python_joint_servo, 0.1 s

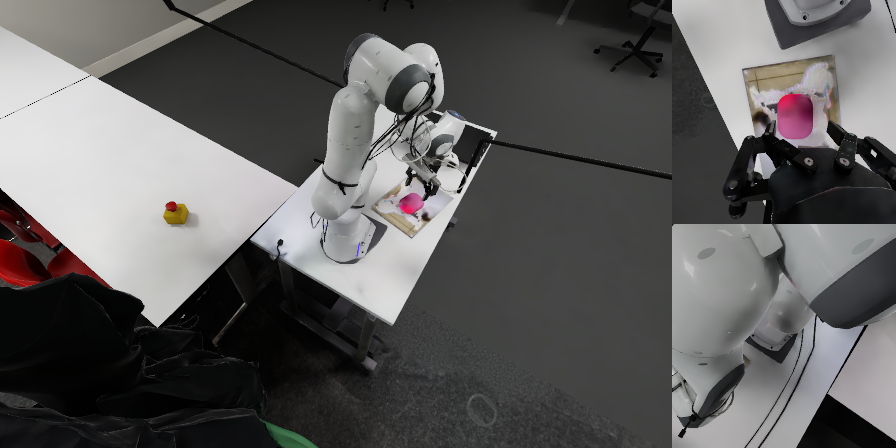R joints -90 -3 -112 -152 -2 139 1, -127 -328 75, 11 21 -97, 92 -38 2, 88. Camera -336 568 1052, 32 -50 -81, -84 -54 0
arm.servo_j([-1.578, -0.045, -1.962, -2.660, -0.042, 2.428, 0.016])
arm.gripper.move(0.088)

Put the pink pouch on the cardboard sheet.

arm.servo_j([-1.512, 0.242, -1.987, -2.603, 0.251, 2.214, -0.233])
